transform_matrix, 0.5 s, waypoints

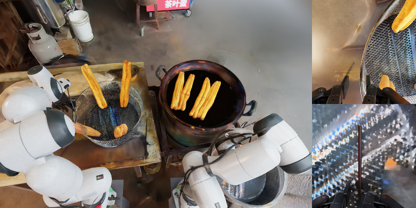R 138 -556 -102, 0 0 -100, -60 80 0, 27. L 455 445 219, 0 -7 -100, 13 -99 7, 35. Camera -116 -41 1182, 53 -3 -85, -3 -100 2
right matrix: -0.798 -0.603 0.002 0.138 -0.603 0.798 0.004 -0.556 -0.004 0.002 -1.000 -0.102; gripper: 0.027
left matrix: 0.992 0.127 0.003 0.455 0.127 -0.990 -0.066 0.445 -0.006 0.066 -0.998 0.219; gripper: 0.035

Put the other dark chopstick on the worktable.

right matrix: -0.797 -0.604 0.001 0.140 -0.604 0.797 0.005 -0.559 -0.004 0.003 -1.000 -0.135
left matrix: 0.992 0.127 0.003 0.455 0.127 -0.990 -0.065 0.445 -0.005 0.065 -0.998 0.219
